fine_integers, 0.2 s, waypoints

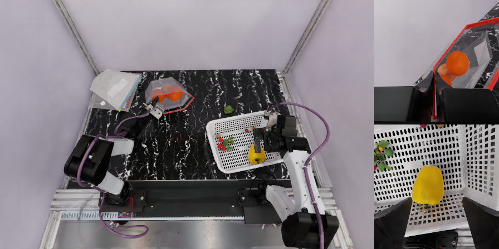R 199 -320 130, 54 0 -84, 8 -100 4, 85. L 396 157 214, 83 -54 15, -36 -72 -59, 1. Camera -176 13 948, 51 1 -86, 0 -100 -1
19893,-32011,12971,29929,1360,8729,8538,39631,15706,21383,-16579,11469,-23473,135

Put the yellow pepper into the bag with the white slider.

18415,-30494,11764,30643,2302,7867,8594,39631,15706,21383,-16430,11468,-23493,0
